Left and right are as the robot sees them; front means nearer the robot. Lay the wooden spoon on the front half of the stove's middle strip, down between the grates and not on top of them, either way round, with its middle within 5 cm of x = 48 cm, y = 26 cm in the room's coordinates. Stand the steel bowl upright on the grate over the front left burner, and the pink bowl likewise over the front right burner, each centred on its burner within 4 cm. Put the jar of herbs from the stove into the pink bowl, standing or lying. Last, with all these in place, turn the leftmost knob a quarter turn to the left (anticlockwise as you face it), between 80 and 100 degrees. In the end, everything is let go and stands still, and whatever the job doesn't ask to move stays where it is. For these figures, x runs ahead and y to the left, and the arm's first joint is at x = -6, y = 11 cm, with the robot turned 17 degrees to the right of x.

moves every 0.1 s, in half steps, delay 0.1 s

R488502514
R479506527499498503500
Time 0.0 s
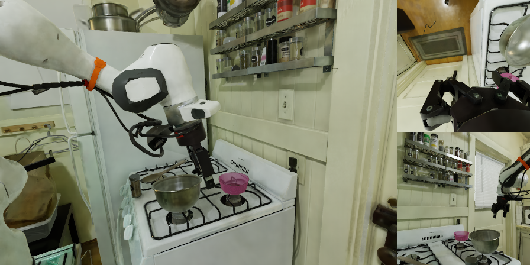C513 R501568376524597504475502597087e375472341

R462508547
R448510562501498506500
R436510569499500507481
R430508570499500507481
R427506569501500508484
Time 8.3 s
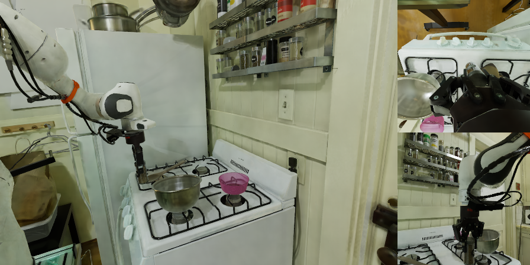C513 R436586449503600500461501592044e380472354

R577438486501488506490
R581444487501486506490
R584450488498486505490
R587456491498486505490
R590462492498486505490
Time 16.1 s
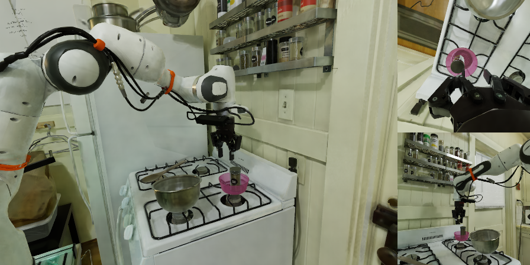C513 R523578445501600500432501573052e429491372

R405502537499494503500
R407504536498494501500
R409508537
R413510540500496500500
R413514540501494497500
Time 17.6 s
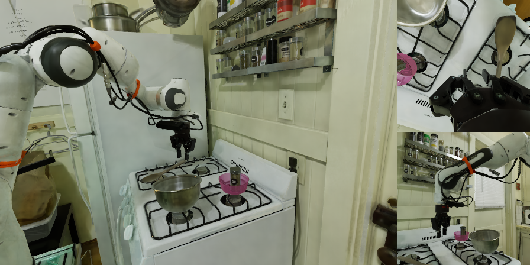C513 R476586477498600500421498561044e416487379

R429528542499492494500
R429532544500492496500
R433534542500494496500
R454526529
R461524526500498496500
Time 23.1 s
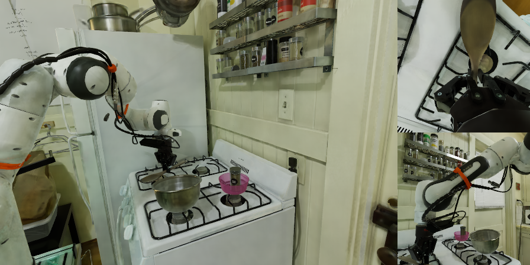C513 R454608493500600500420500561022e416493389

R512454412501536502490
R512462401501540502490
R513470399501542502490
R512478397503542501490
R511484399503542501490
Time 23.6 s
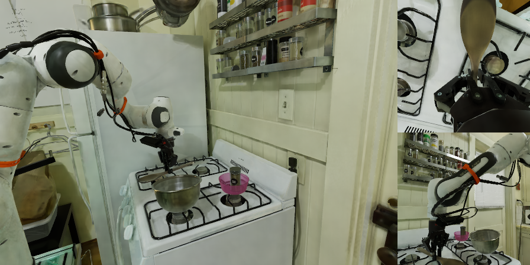C513 R459603479500600499436501577022e412487382

R510492402503542501490
R508498407503540501490
R501496432503530501490
R497504447503526501490
R494512461504524500490
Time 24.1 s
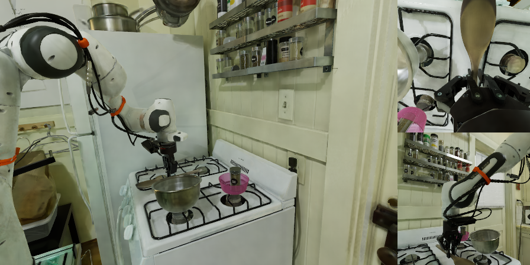C513 R463605465501600498454502589022e409482376

R493508473505518502490
R492514482503512503490
R493512488503506503490
R495514493
R496512495
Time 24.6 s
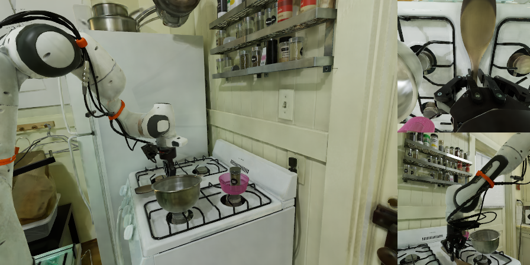C513 R463609460501600499461502592022e409482374

R497514499
R498514501
R498514501
R500516500
R500512500
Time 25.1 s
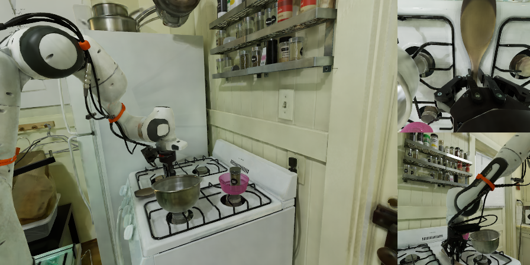C513 R462612460501600499462501592022e410482375

R500506500
hold
hold
R502494499
R502494499
R500496500
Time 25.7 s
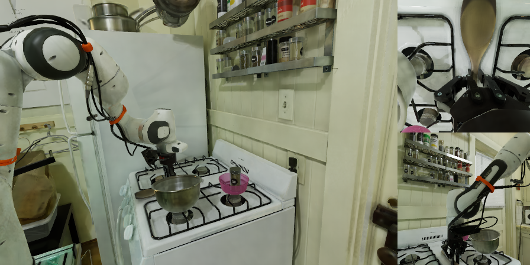C513 R463615460500600500462500593022e410483376

R498496501
R498496501
R497496499
R497496499
R497496499
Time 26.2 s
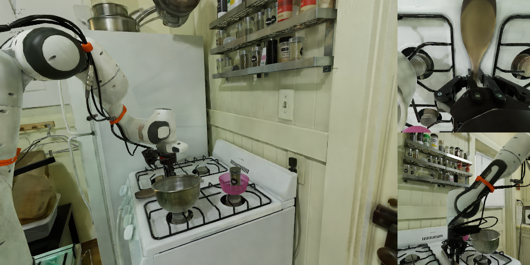C513 R463614460500600500463500593022e410483376

hold
hold
hold
hold
hold
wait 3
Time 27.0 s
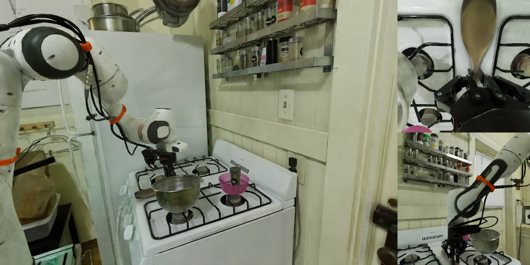C513 R463614460500600500463500593022e410483376

hold
R500500500500500500516
R500500500500500500516
R500500500500500500517
R500500500500500500509
R500482500
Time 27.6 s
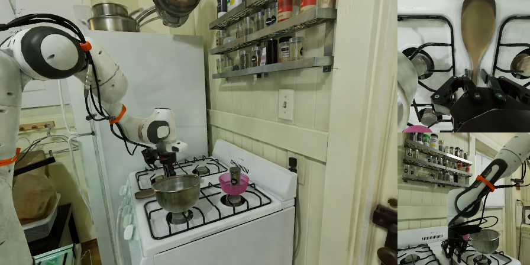C513 R463614460500600500463500593038e410483376

R500466500
R500438496
R500418491
R503404486
R506400480
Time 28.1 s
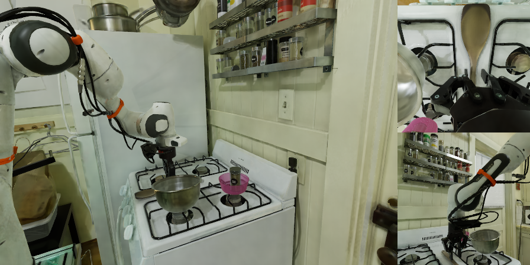C513 R463606459501600501464499593039e406480372

R513402468
R519408459499498503500
R525418446
R528426438
R530438428
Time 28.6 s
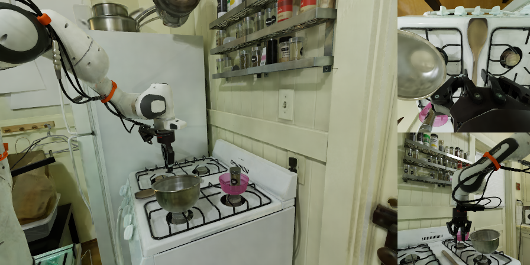C513 R464588453500600501464499593039e398475364

R529446420500498504500
R529456411
R529462407
R529470405
R528476403
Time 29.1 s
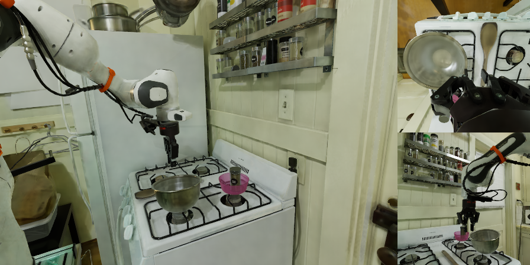C513 R470578439499600501464498593039e392473356

R528482403
R528484403
R530490402
R530492402499498503500
R530496402
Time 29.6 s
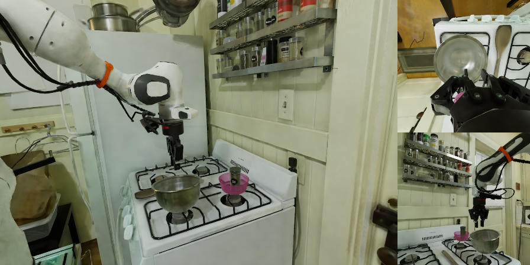C513 R476575422499600502464498593039e387472350

R529498407
R522500430
R519502437
R517502445499498503500
R519502448
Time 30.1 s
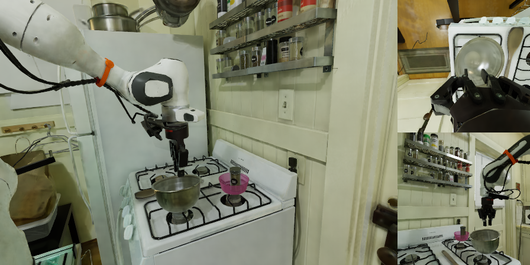C513 R480575408497600502464497593039e384472346

R518502451
R515500463
R513500468
R511500471
R511502469
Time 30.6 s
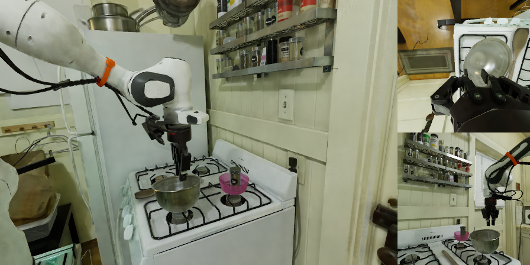C513 R482575402497600503464496593039e383472345

R513502468
R514502468
R515500469
R513500475
R511500480
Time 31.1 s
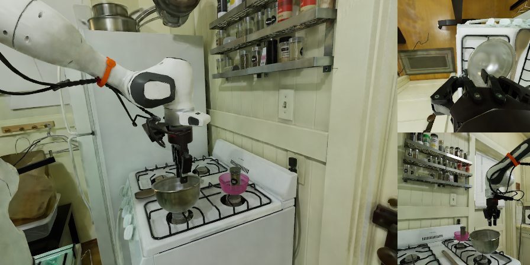C513 R482576399496600503464496593039e383472345

R508500483
R509500485
R509498485
R509498485
R506498489
R506498493
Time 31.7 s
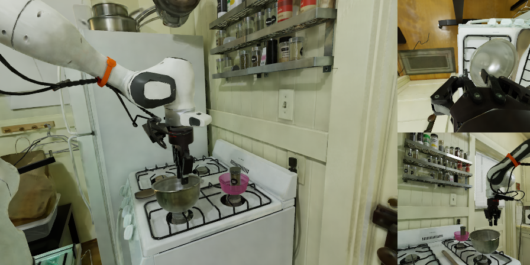C513 R483576398496600503464496593039e383472345

R503498497
hold
hold
R502498504
R502498504
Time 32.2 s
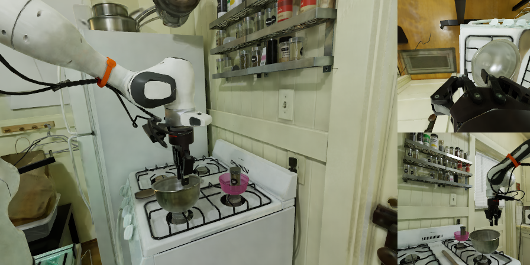C513 R483576397497600502463497593039e383472345

R502498504
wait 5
R501520502
R501538502501500497500
R502558504
R502572504
R502570504
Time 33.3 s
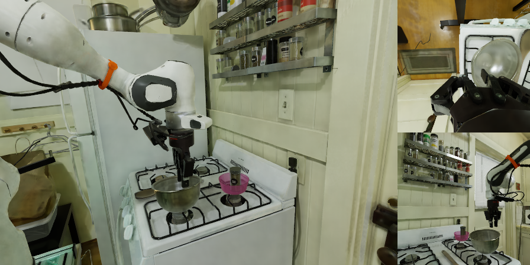C513 R483578397496600501463497593039e384472345

R501562502
R501548502
R501538502
R502528504
R502524504
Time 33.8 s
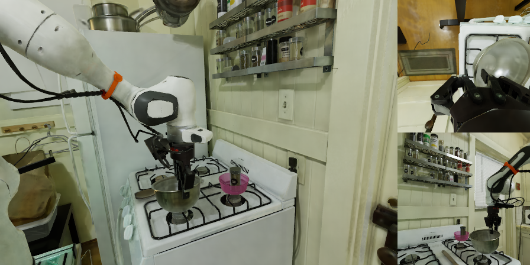C513 R483588397496600501463498593039e388472347

R501520502
R501518502
R501516502503502497462
R501514502503502497462
R501512502503502497465
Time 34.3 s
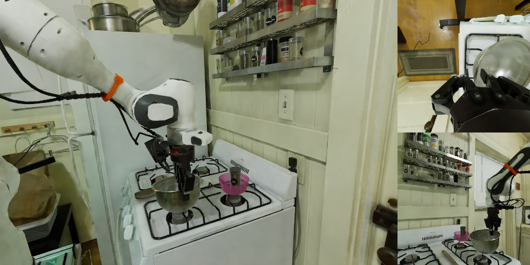C513 R483589397496600501463498593031e389472348

R501512502503502497475
R502512504503502497485
R501510502503502497490
R498496501501502497490
R496480502502500499490
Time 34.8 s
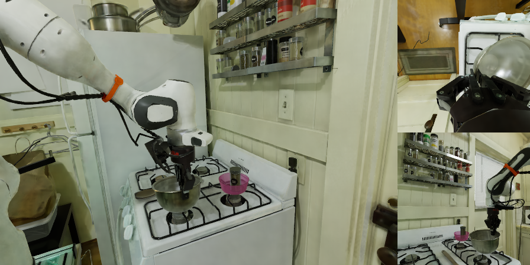C513 R484590397497600502463498593011e389472348

R490468517
R482456534
R473450558504502500490
R464450579505502502490
R459454592507502506490
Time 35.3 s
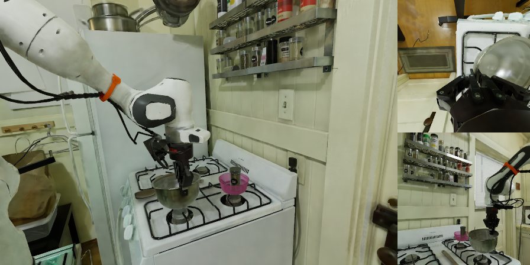C513 R482588401499600502462498593011e388472348

R457460597507502506490
R457464597507502506490
R459468596505502507490
R461474597506502508490
R462476599506502508490
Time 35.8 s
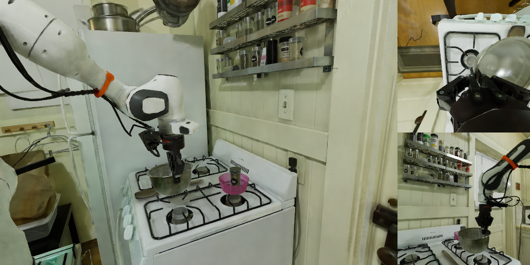C513 R475584417499600505462495592011e386472349

R463480601506502508490
R464484603506502508490
R465484605506502508490
R467486606508504508490
R468488608507504506490
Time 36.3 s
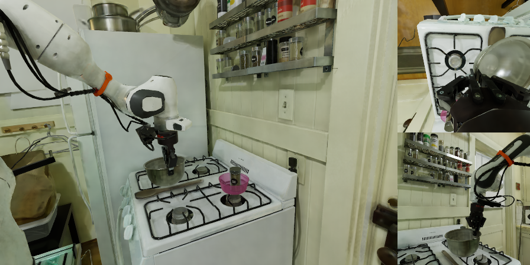C513 R468584433497600508462492592011e388472353

R471488609507502506490
R469490609507502506490
R470492611509502505490
R470494611509502505490
R467494610509502505490
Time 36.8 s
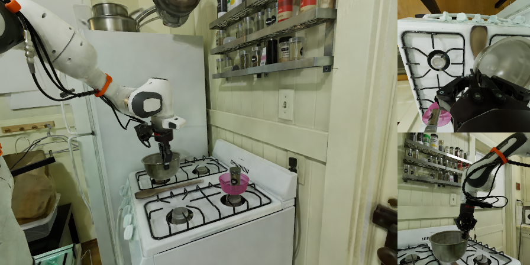C513 R461585450497599511462489592011e392473358

R467496610508504508490
R470496607507504506490
R477494584507502506490
R482496575505502507490
R485496565504502505490
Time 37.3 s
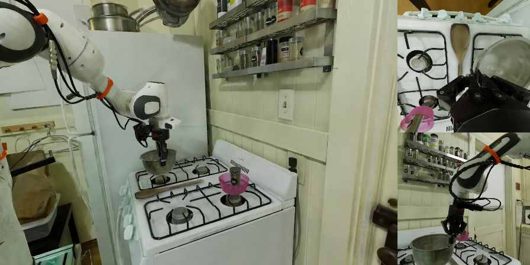C513 R455587465495599514462486591011e397475365

R486494563504502505490
R486494558
R490490548
R492492543
R494492537
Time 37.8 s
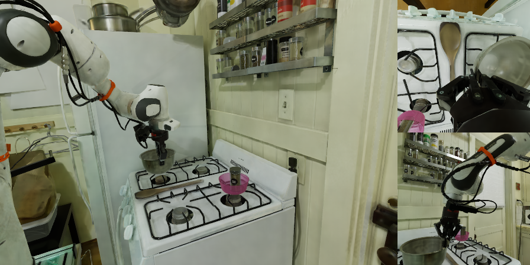C513 R453589472494599515463484591011e400477368

R496494537
R495494535503502501490
R495496535
R496494532
R497490528
